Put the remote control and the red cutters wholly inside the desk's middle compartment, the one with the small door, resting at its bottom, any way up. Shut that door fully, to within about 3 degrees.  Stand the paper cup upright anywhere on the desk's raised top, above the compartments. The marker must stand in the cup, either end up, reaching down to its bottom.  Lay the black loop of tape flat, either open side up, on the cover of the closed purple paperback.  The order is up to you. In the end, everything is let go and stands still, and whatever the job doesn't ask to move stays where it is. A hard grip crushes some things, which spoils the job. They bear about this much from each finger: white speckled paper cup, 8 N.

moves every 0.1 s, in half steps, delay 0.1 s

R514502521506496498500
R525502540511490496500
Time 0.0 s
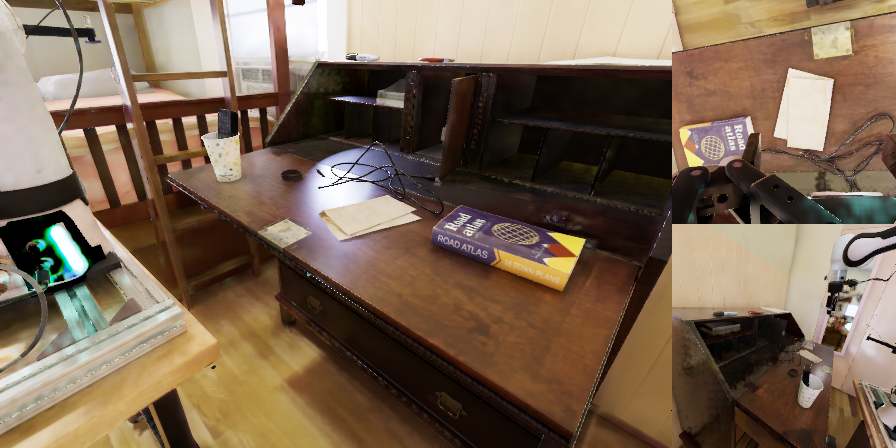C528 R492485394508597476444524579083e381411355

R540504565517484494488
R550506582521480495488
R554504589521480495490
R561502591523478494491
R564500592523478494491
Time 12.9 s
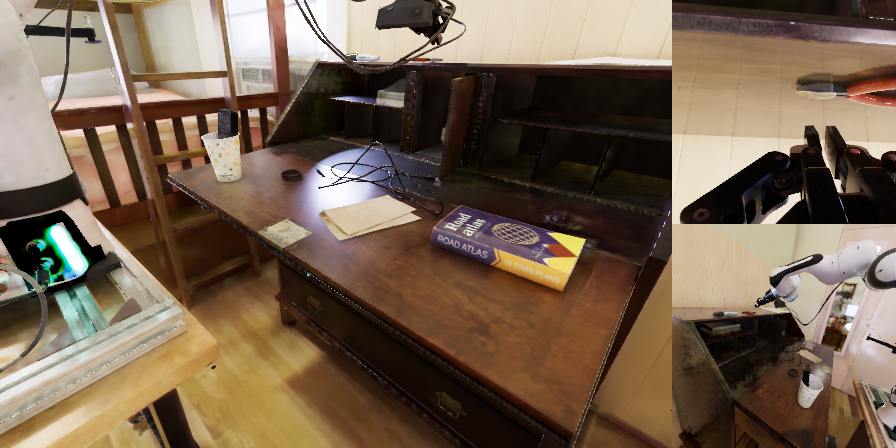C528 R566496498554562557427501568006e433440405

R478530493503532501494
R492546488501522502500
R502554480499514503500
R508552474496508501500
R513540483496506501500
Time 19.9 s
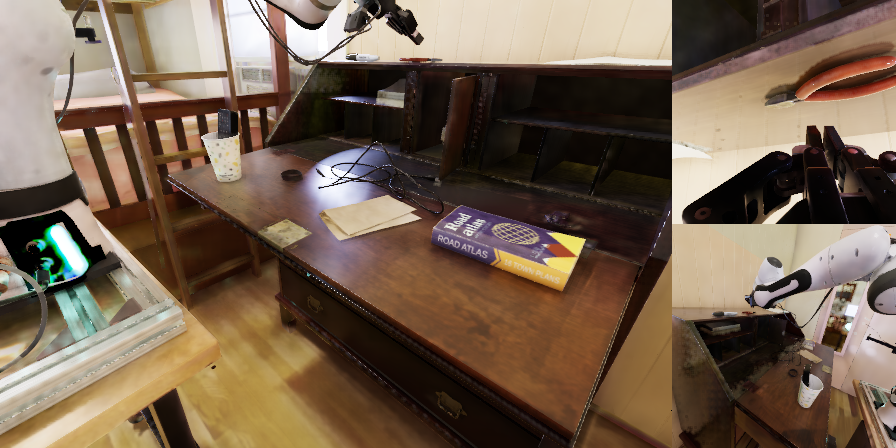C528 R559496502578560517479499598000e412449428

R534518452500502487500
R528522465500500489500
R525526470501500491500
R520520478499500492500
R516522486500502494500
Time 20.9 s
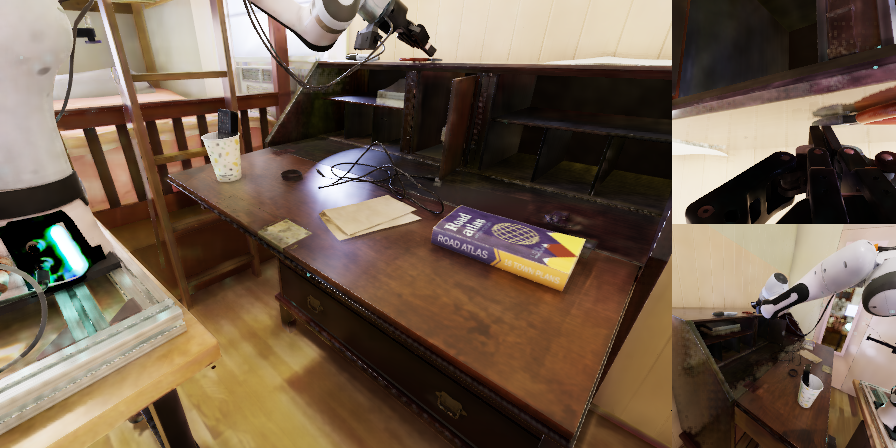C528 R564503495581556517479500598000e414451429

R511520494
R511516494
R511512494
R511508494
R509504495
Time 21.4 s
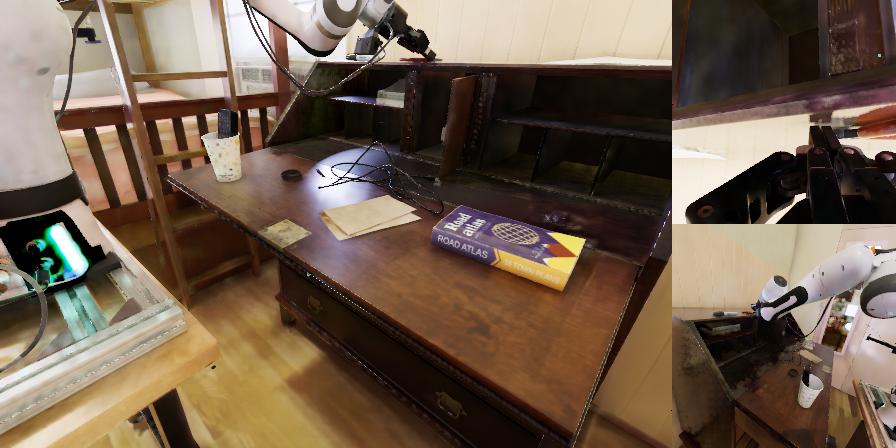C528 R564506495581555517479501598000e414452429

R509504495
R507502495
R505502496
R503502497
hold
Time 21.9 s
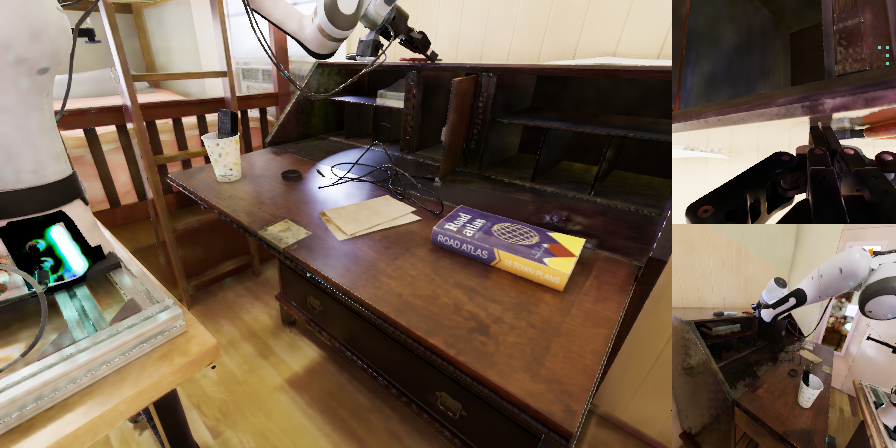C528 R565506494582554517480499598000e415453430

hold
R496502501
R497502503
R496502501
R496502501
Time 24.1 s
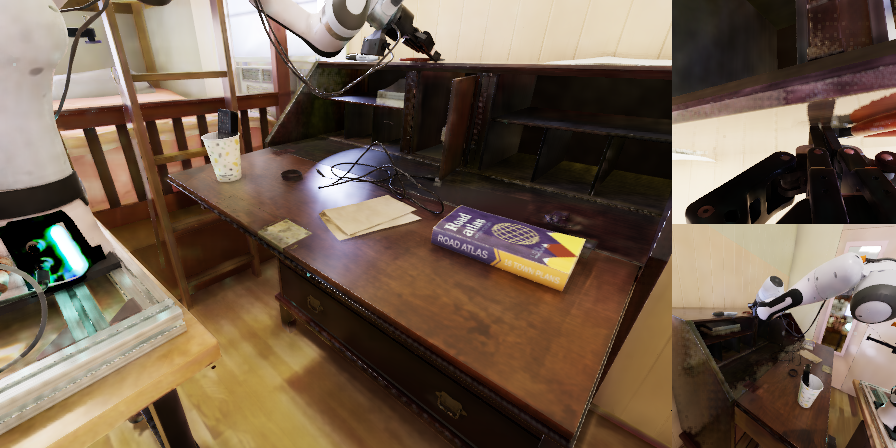C528 R570506501581555521476498597000e421458429

R534496541497484497500
R530496544497484497500
R528496543497484497500
R526496544496486495500
R523496543496486495500
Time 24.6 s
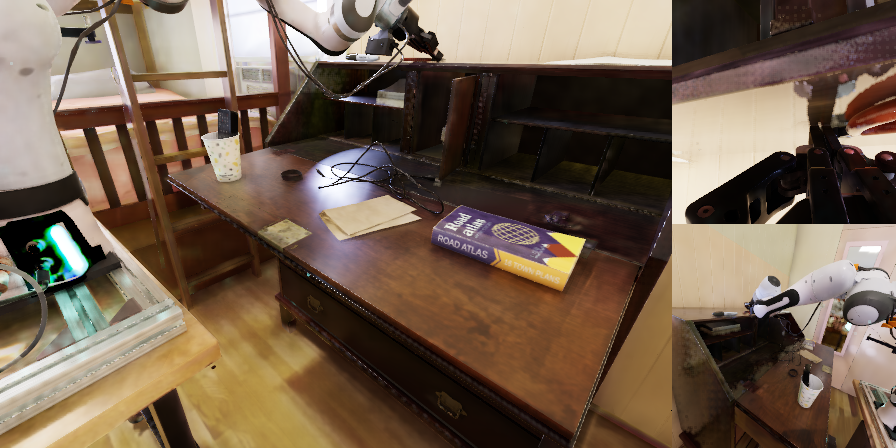C528 R572506508579556526470498595000e427462428

R520496533498488494500
R518496521498490494500
R517478505496494495500
R517460494497494497500
R487444494496500501514
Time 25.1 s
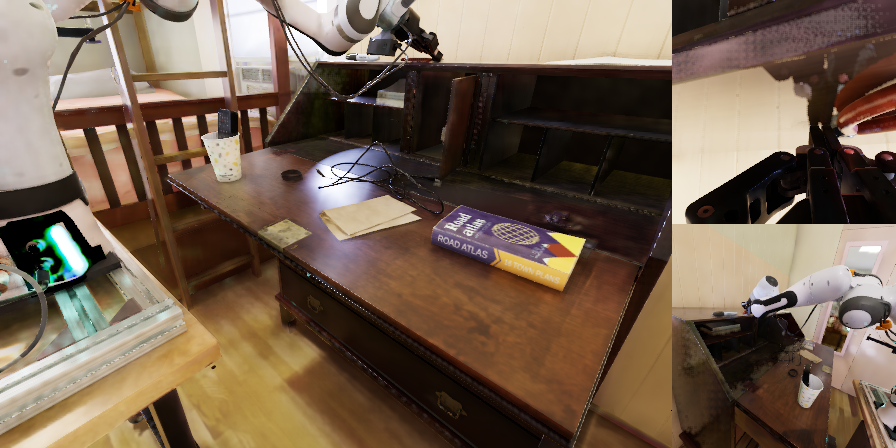C528 R573506512578555528467498594000e429464427

R461428497494506506508
R433430502493510511518
R411436506495516515509
R411452501495516515510
R421466494496516512516
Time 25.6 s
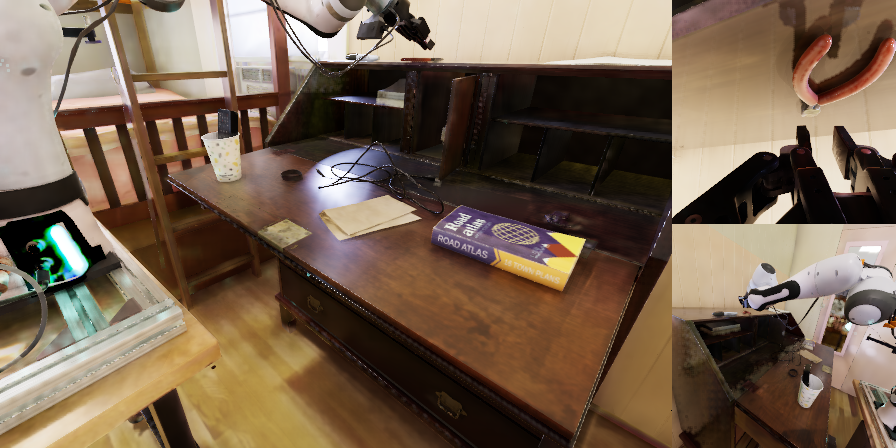C528 R562498516575562522472499596020e423459429

R438474486495514510515
R453476480496512508513
R465476478496510506500
R474476480498508505500
R478476480499508503500
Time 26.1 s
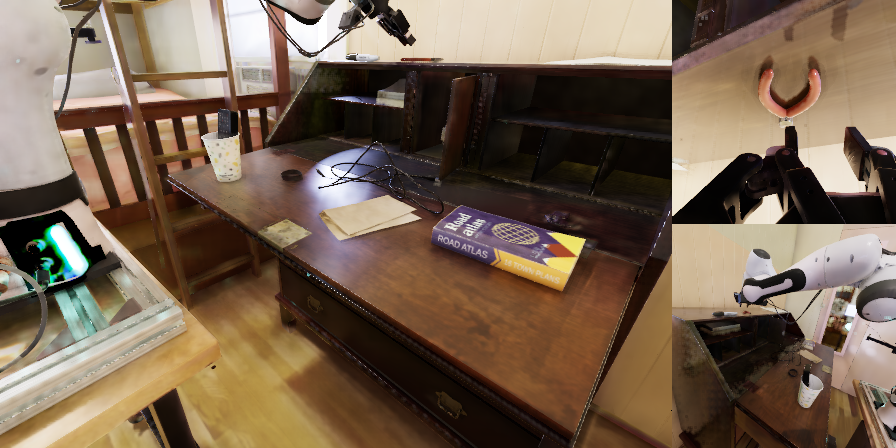C528 R552496518572567516479499598035e416455430

R481476483499506503500
R483476483
R484476484498504501500
R484476484498506501500
R486476484
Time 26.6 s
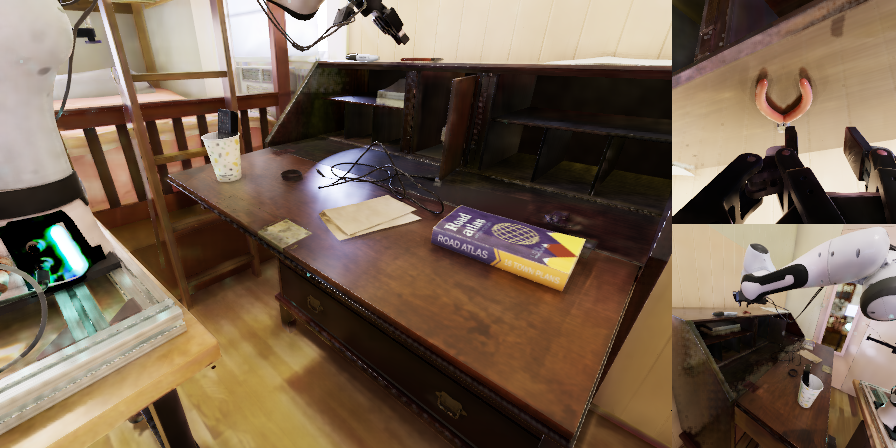C528 R548496518571569513482500598035e413454430

R492478484
R498478484
R504478482
R505478479
R504478482
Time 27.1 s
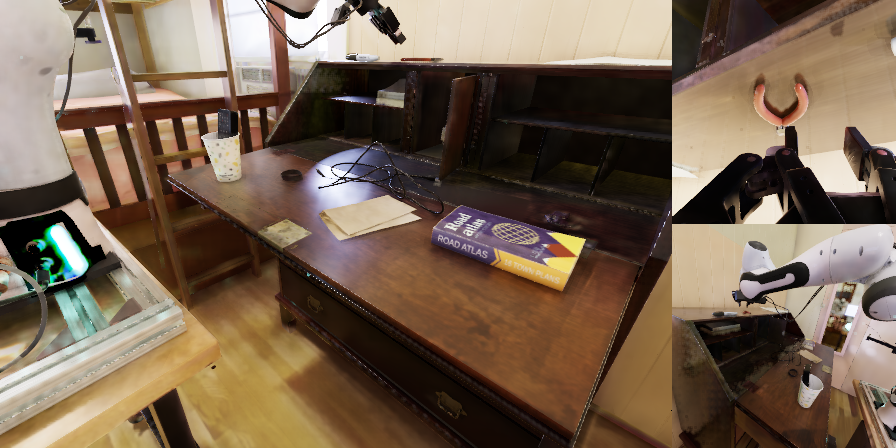C528 R546495518571569512483500599035e412453430

R503482484
R499488492
R497496499
R497500503
R499504504
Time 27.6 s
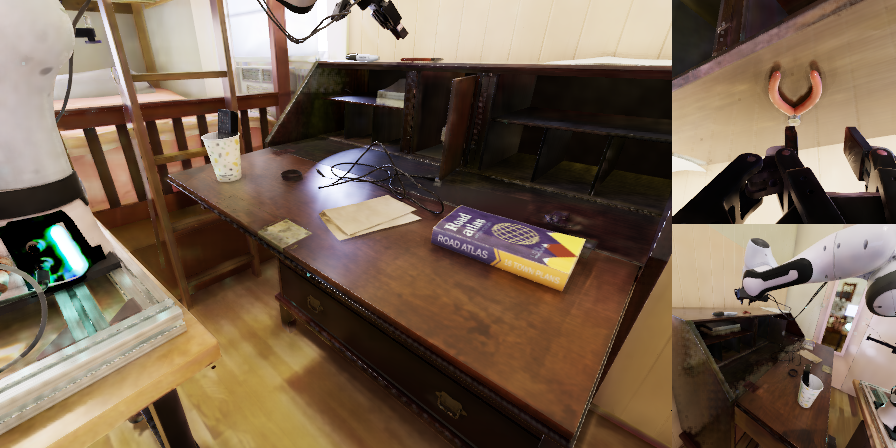C528 R546492515571569511484501599035e412451429

R502502506
R504502505
R504500505
R505498502
R505498502
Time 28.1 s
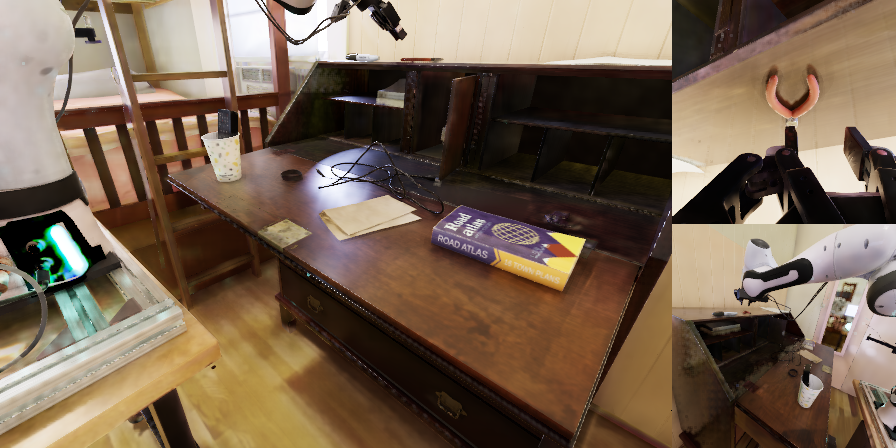C528 R546493516571569512484500599035e411451429

R504498501
R504500501
R504500501
hold
hold
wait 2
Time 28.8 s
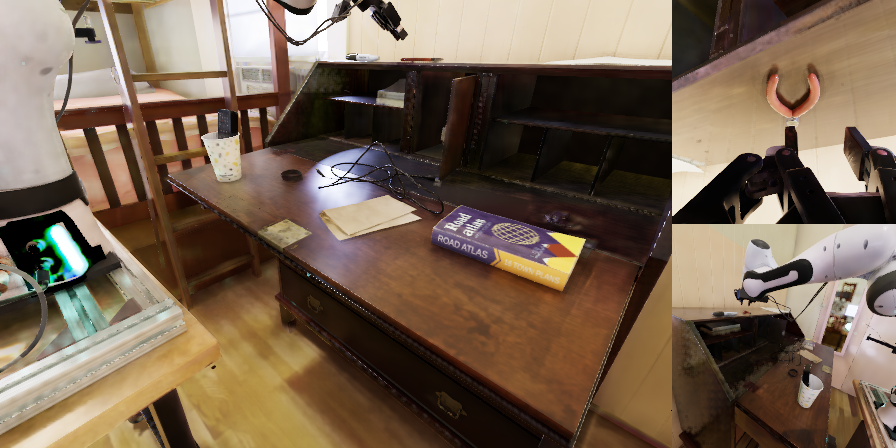C528 R547493516571569512484500599035e412451429

hold
R518512509499496503500
R534528513499492504500
R536526511498492505500
R541534509497492503500
R537540515495492504500
R530544519495492504500
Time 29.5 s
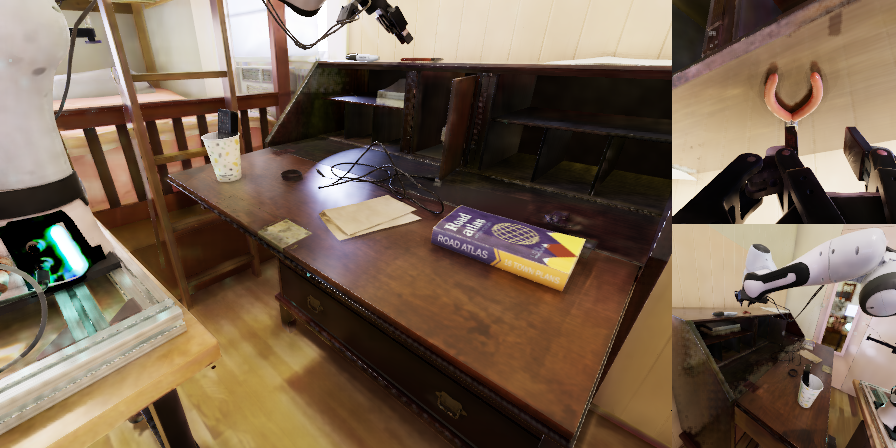C528 R552496516569571514481499598035e418453428

R521538518495492504500
R515538514496494501500
R508536512496496501500
R506536511
R507534513
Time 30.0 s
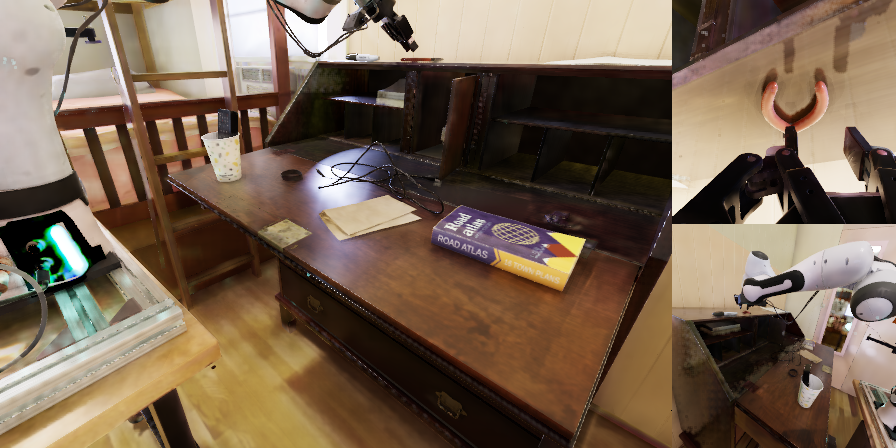C528 R555501518569571515479499598035e422457428

R506532511
R508530510
R505532509
R505528509
R503522509
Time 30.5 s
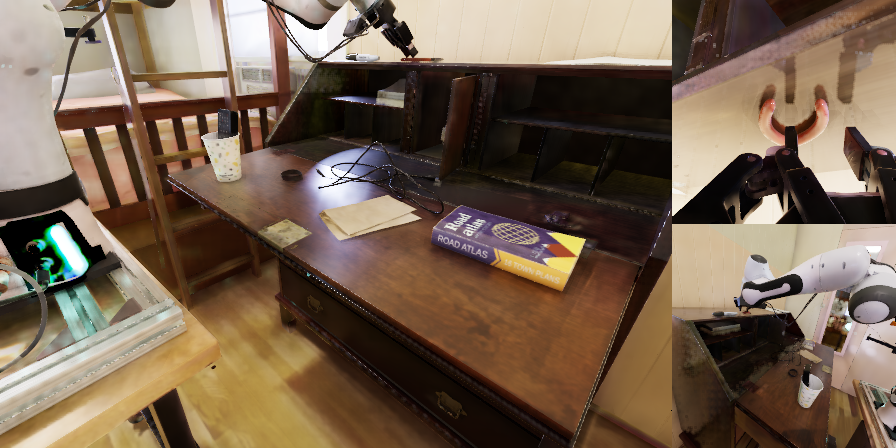C528 R555504518568571515479500598035e422459429

R503518508
R503516508501496502465
R503514508501498502465
R503514508500498500467
R504512505498496501477
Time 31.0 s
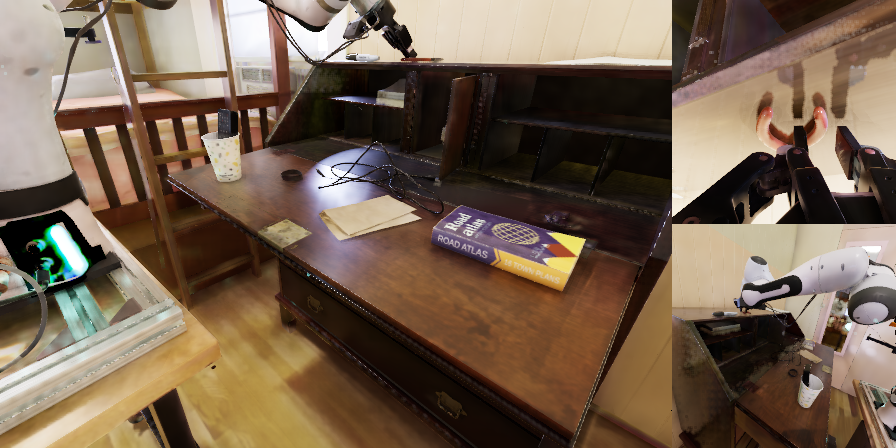C528 R555506518568572515479499598013e423459429

R504508505497498499486
R503506501497498499491
R502506499497500499491
R501506497498500501491
R501506497
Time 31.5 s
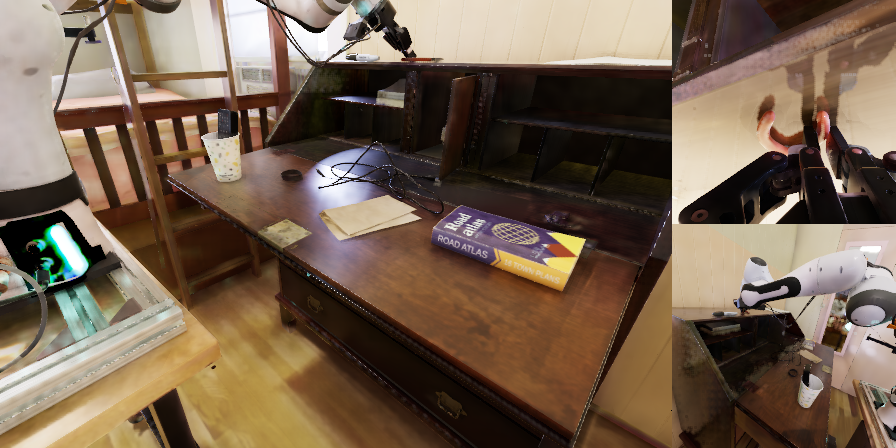C528 R555506519568571516477500597009e423461429

R499506496
R499506496
R499506496
R499506496
R499506496
R499506496
R499506496
R499506496
R499506496
R499506496
R499506496
R495482493
R493458492
R480432473
R468404456499496503491
R451412432499492504491
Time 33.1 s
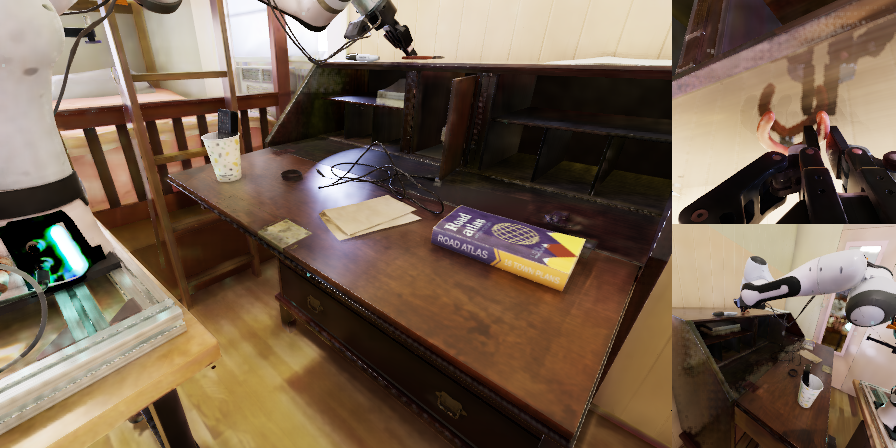C528 R556502518569571516477501597009e422458428

R433434411498490507491
R433462418498492507491
R425486414498490507491
R422496411500488506491
R421500407500486506491
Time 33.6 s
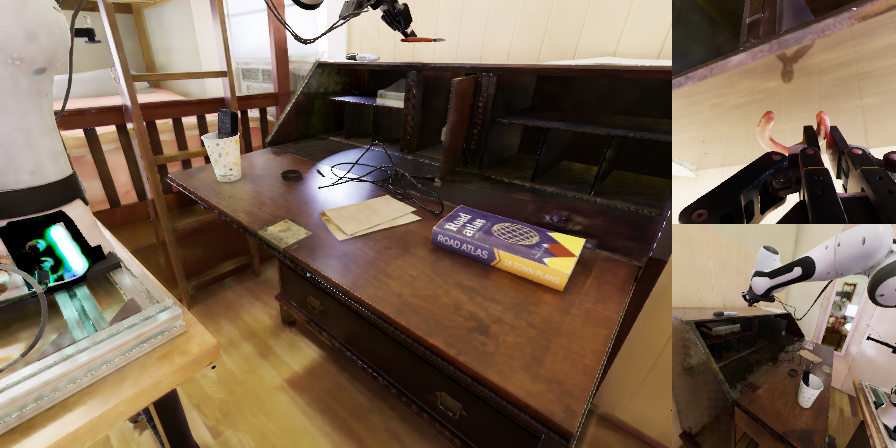C528 R551494506568572517474502597009e414444423

R416498400501484508491
R410498400501482510491
R406498400501482510491
R414498424503484509491
R412502425503482509491
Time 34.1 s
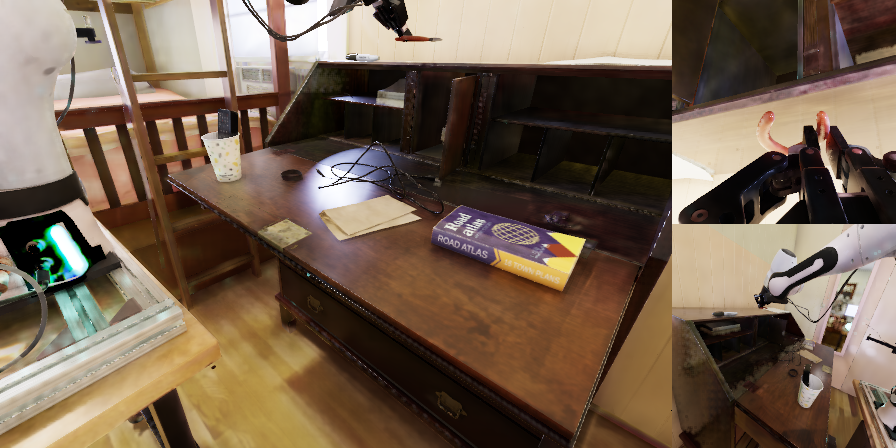C528 R545494491566573518470503595009e407432414

R412506425503480509491
R411508417503480508491
R420508435505482507491
R425524437505480509491
R432542439506478511491
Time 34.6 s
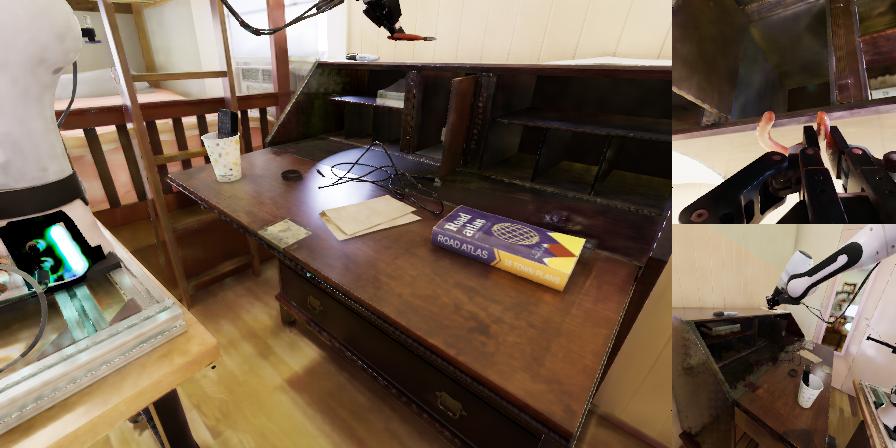C528 R537494476563575521464505593009e403421400

R438554433506476511491
R447542451505478509491
R462550465507478508491
R476560479506478506491
R490574484506478506491
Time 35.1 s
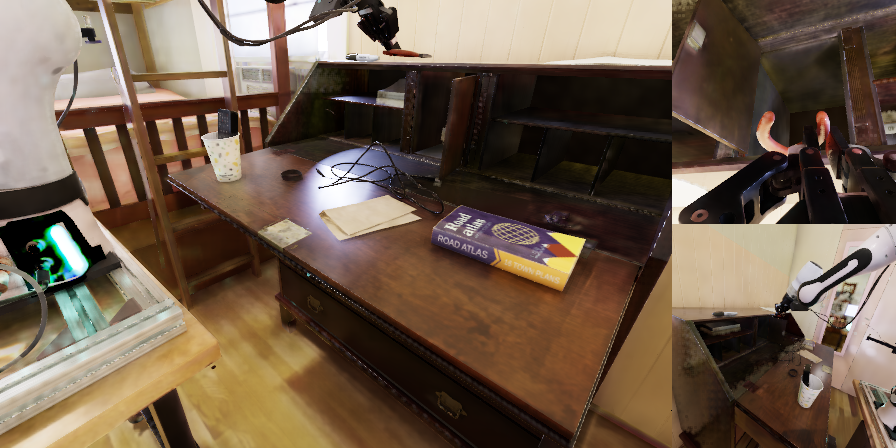C528 R534503465558577525457504590009e405418392

R492558490505482502491
R504558494504484501491
R512560498504484499491
R521570499502484499491
R520550502501488497491
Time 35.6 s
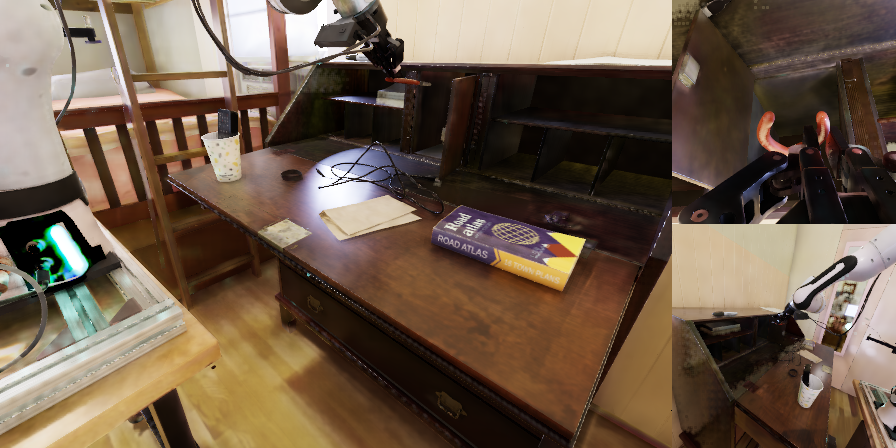C528 R536518461552580531449500586009e412420393

R525546506501488496491
R525538510501488496491
R524534513502488495491
R523528511501490496491
R519520512502492493491
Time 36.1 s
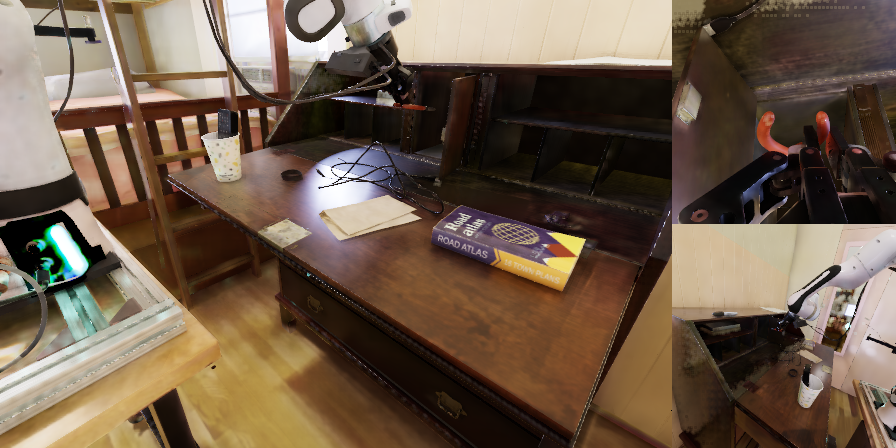C528 R541532458548581534444499583009e421425395

R515510514502492493491
R512504517502492493491
R510498516502494493491
R508494516502494493491
R505492515500494494491
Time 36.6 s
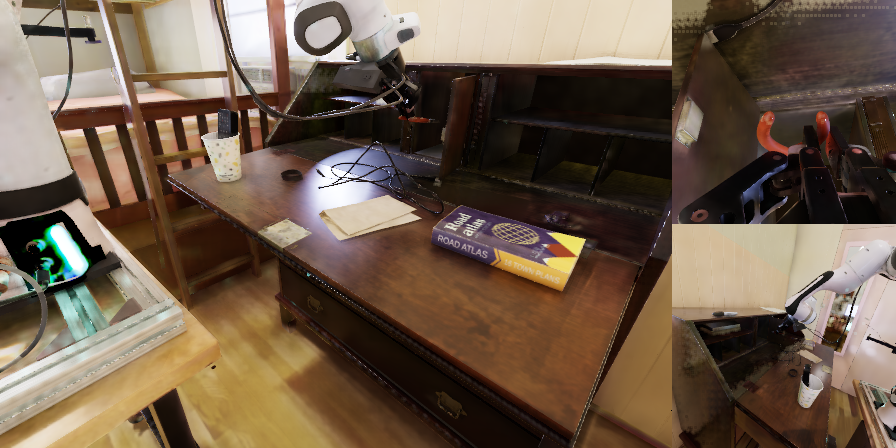C528 R544538457547581535442499581009e427428396

R505492515500494494491
R505490515500494494491
R502486516502496495491
R500482517502496495491
R497478516502496493491
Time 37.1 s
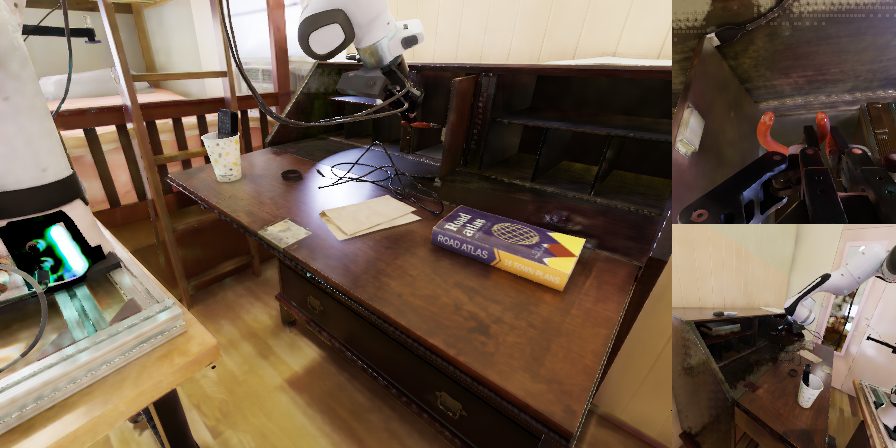C528 R545540457547581535441499581009e429430396

R495476517502496493491
R495476517502496493491
R495474517502498493491
R496478514
R494482508
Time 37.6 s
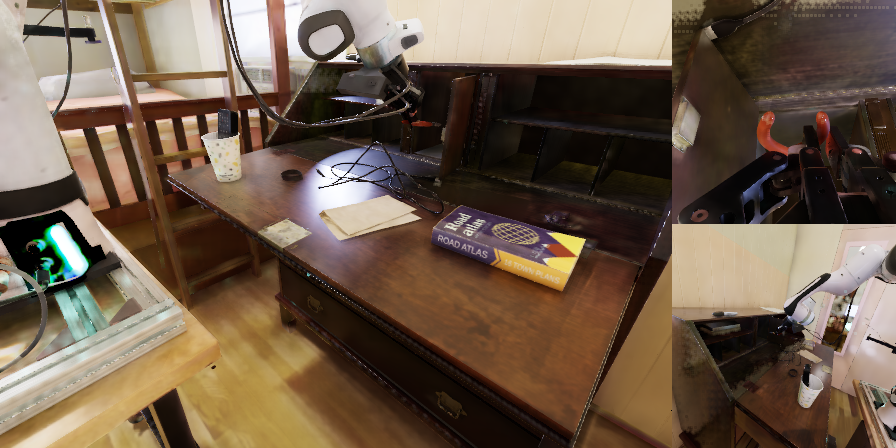C528 R546539458548580536440500580009e429430395

R494486502
R493490498
R492494496
R492498494
R492502494
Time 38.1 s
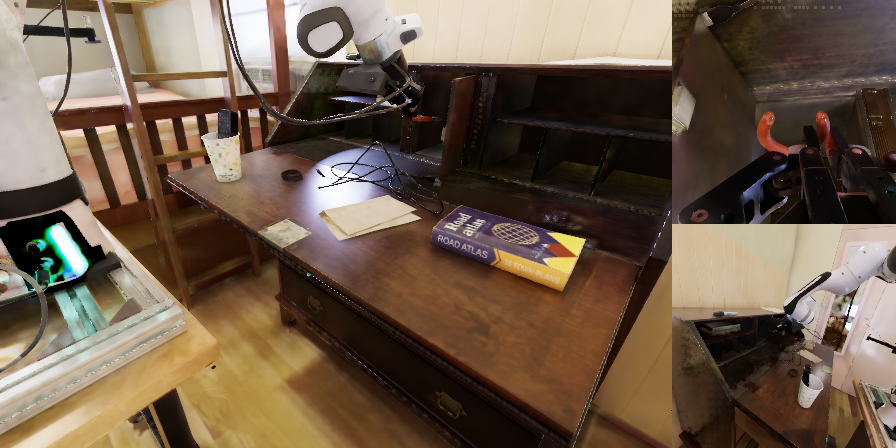C528 R546537459549579537440500580009e428429395

R492504494
R494504496
R497502499
hold
hold
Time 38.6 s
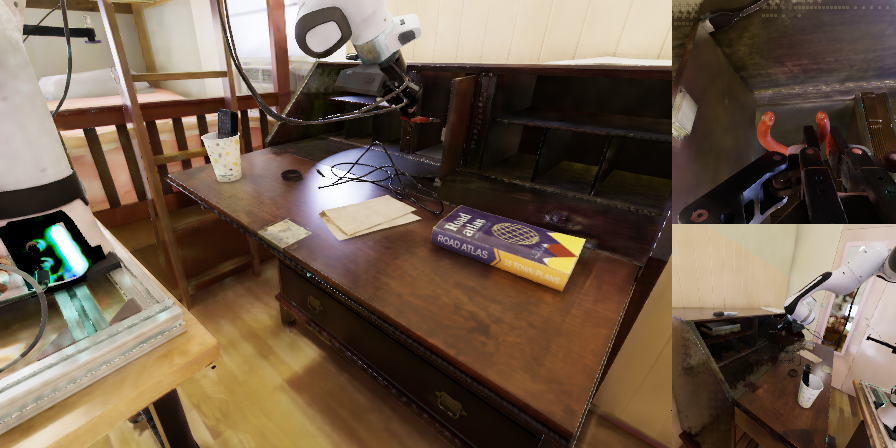C528 R545537459549579536440500580009e429430396

hold
R514512510
R528522520501504497491
R548540534501506497491
R568556548502510495491
R575560552504512494491
R586568557504514492491
R593570559506514492491
R594568558506516492491
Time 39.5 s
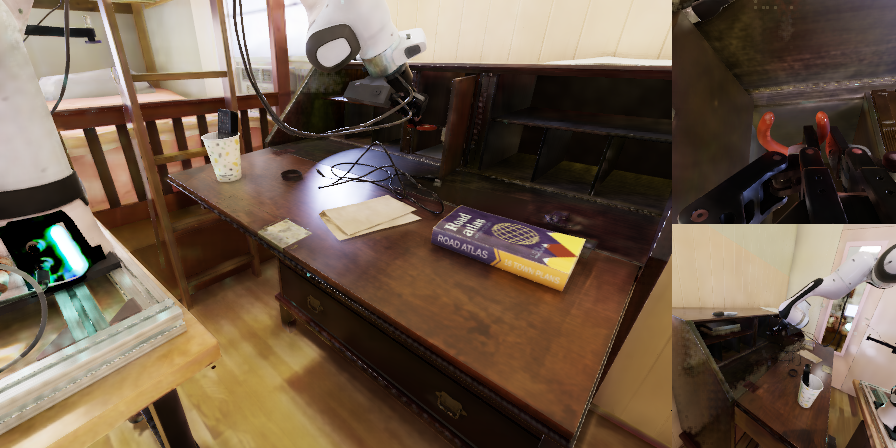C528 R552545465551578536443500582009e435438402

R600566560506514492491
R603564564505514490491
R588554558505510490491
R587550561505508490491
R588548564506506492491
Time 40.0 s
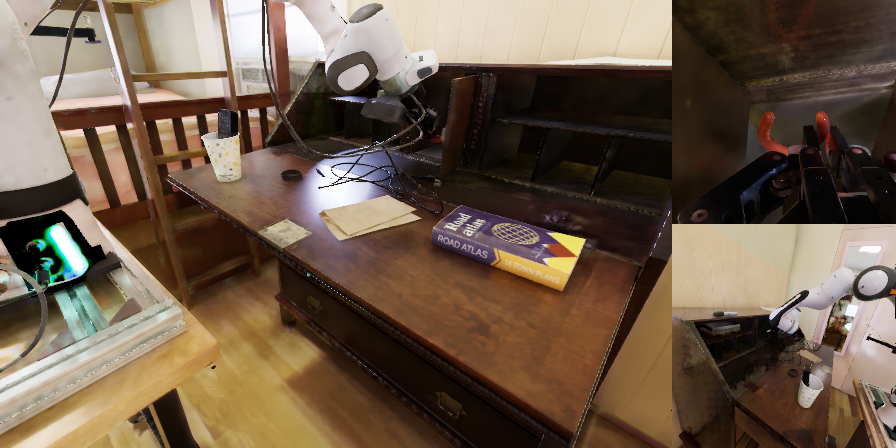C528 R563553473555576534448500585009e441451409

R595544566506506492491
R592546569504504492491
R574542559502502495491
R563542554
R556540550503500497491
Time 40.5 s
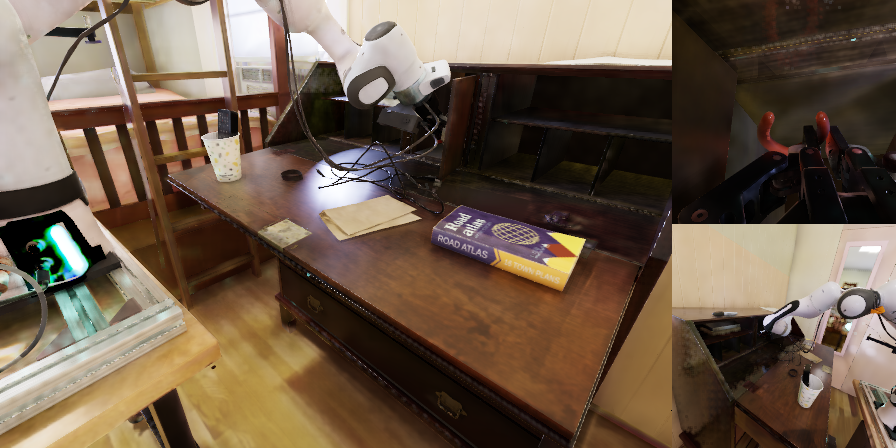C528 R575557481559573534450501586009e445467415

R551536544
R543534538
R534538530
R525540523
R519542519
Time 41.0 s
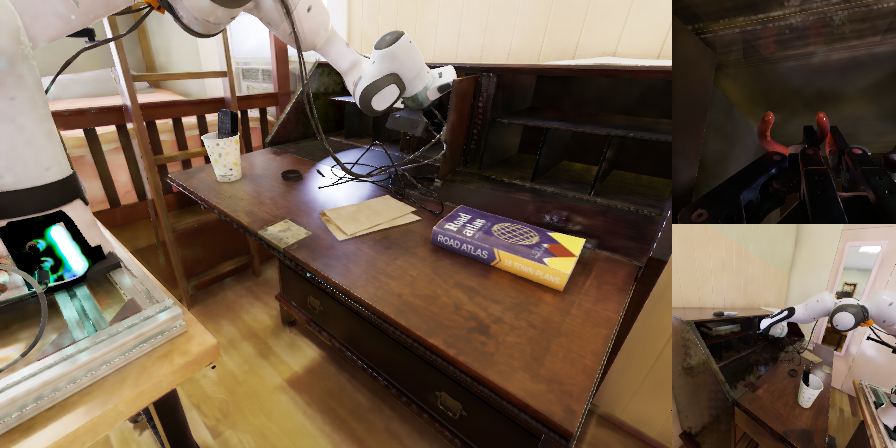C528 R582560486560572535449501586009e447478417

R518542515
R515536512
R513536508
R511538507
R510534505
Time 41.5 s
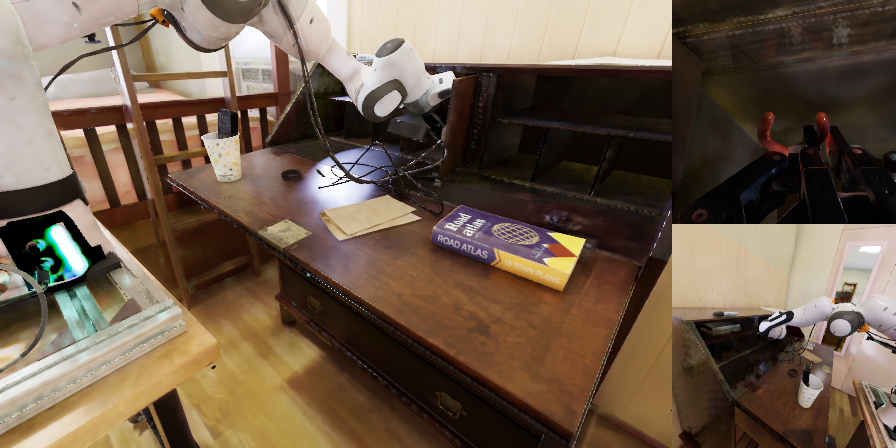C528 R583563488561571535449501586009e448483417

R510530503
R509526501501502502514
R509524501501502502509
R509522501501502502509
R507524502
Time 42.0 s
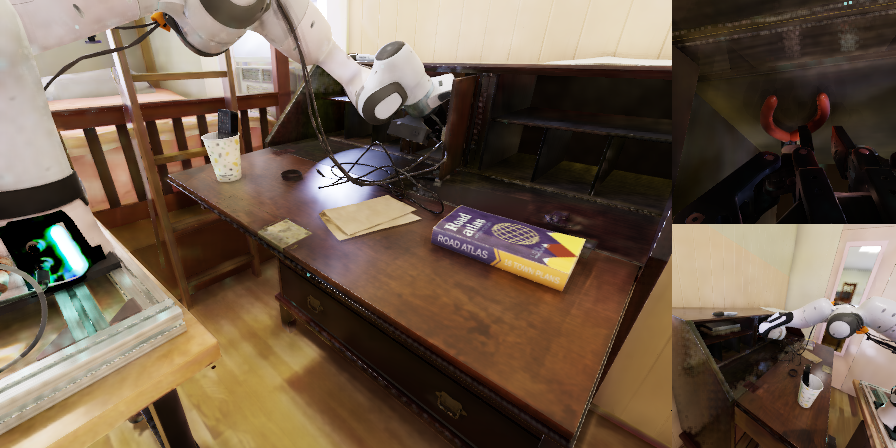C528 R583564488561571535449501586017e448485417

R506524500
R505516502
R503506503
R501498504
R501496502
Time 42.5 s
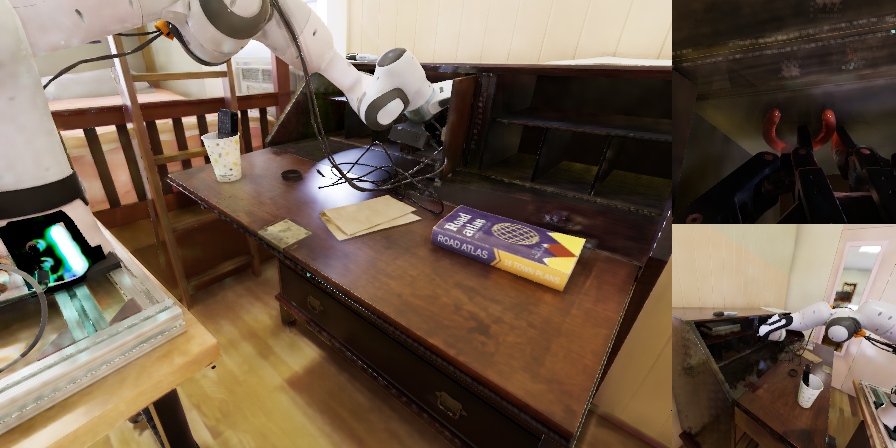C528 R584567488561571535450501587017e449489416

R500496500
hold
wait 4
R488486491
R480472484
R458460466
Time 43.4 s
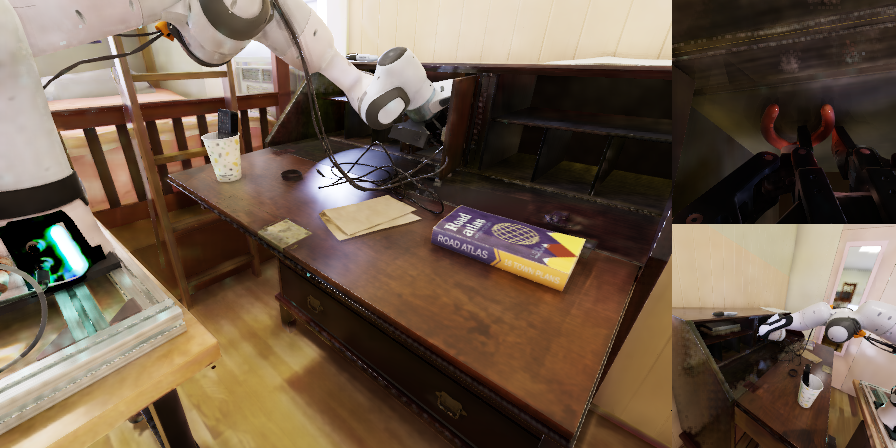C528 R584567488561571535450500587017e449488416

R437450454
R416448442
R401450435
R404458443498498505500
R397456441493496509500
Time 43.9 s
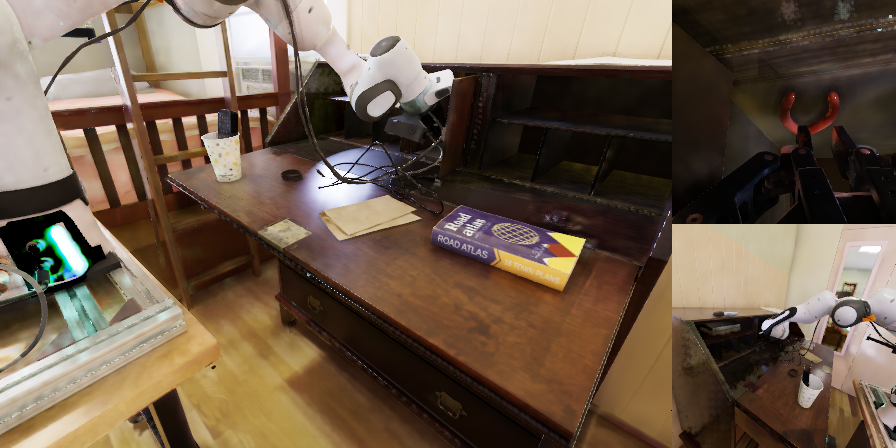C528 R579560481562570535451500587017e448473414

R394452440489496512500
R401452441489496512500
R386434434482494521500
R372420424473490531500
R390432439477492525500
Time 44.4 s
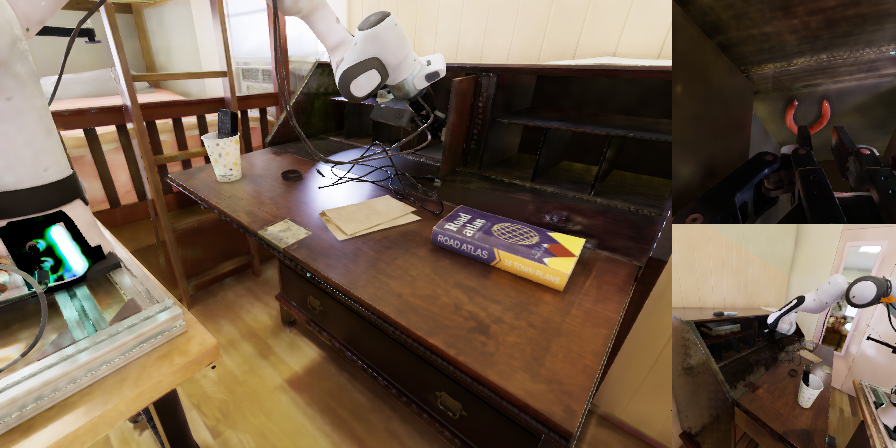C528 R566551472554578531448503585017e440453410

R381420433476494529500
R372422426472494535500
R360422422468494541506
R352414427466494544506
R381438451480496533505
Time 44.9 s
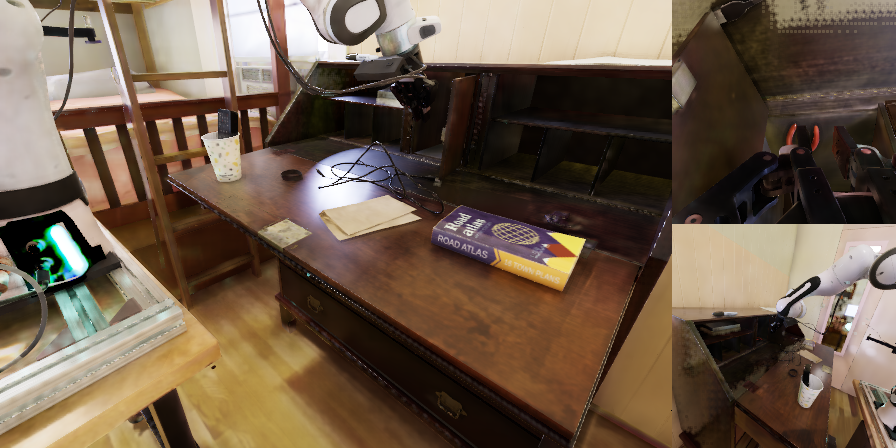C528 R551538462538591518444508582021e427437408

R388454465482496527500
R391470474482494527500
R391478479480494528500
R387478491480494528506
R383478499480494528506
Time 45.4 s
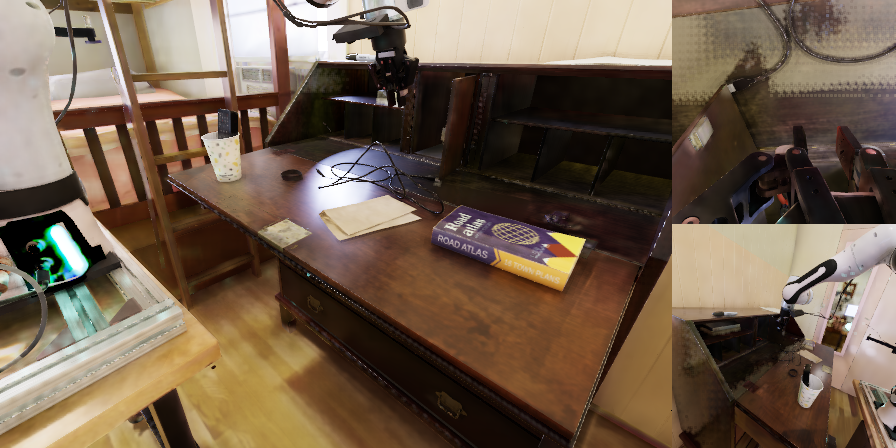C528 R534530454519598504440509579024e419428403

R383478505480492526505
R385482511481492526509
R387488516481492526508
R388492518481494526508
R413494518486494520500
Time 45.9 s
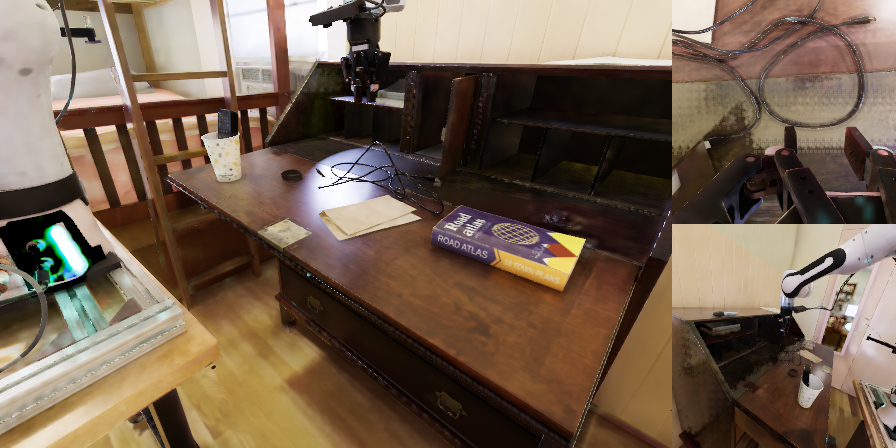C528 R512528454500599488435509576038e415425402

R414494520486494520508
R410494521484494520508
R400494522483492523507
R419496524487494517500
R418498525485494518508
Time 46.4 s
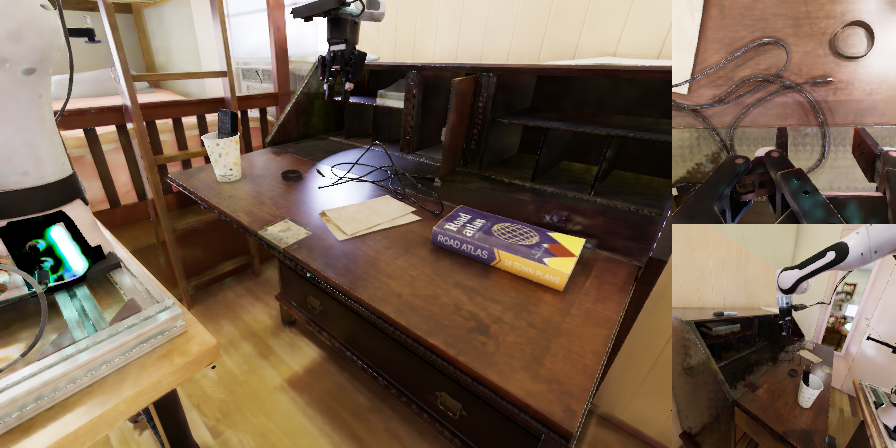C528 R498527455488597478433508573047e413426403

R412500522484494520508
R402502524481492524508
R424504525485492518500
R423504527483492519509
R416504527482492521509
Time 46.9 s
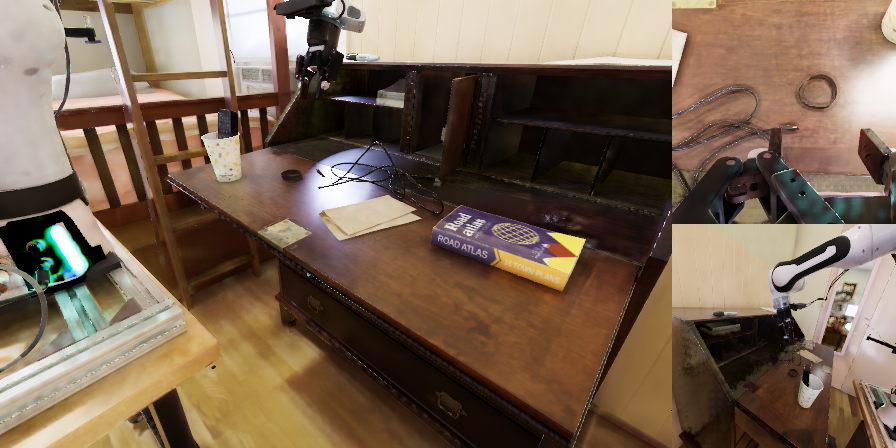C528 R482527456476591466429507570056e412427406

R404504527481494524507
R421506530486494520500
R418506531486494520508
R411506531487496524508
R399504533484496527506
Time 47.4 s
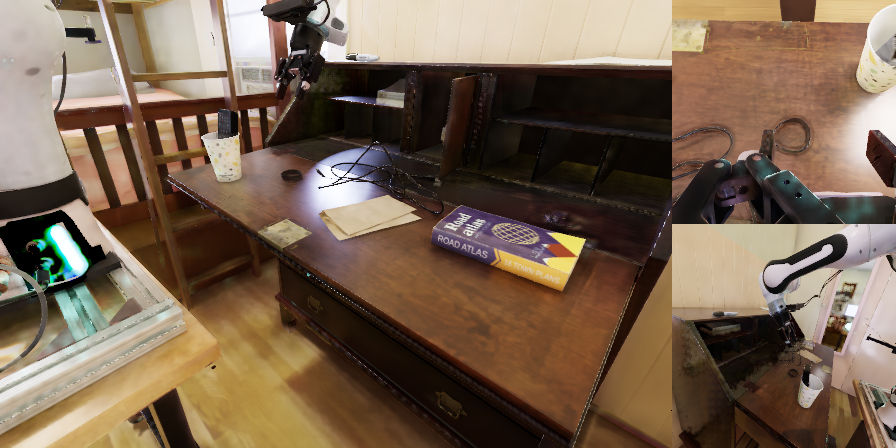C528 R469527457468583455426507567069e411430410

R416504534488496521500
R419506535488496521511
R420506532488496521511
R422504532490498520511
R428506531491498518500
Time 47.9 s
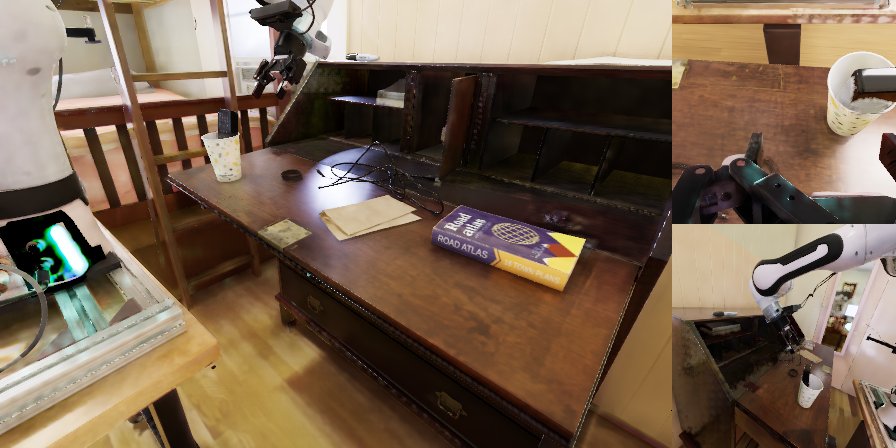C528 R453527459458572444423505564083e411434415

R438506530493498515500
R446504527496498514500
R454504527498500511500
R458502525500500511500
R460502525500500511500
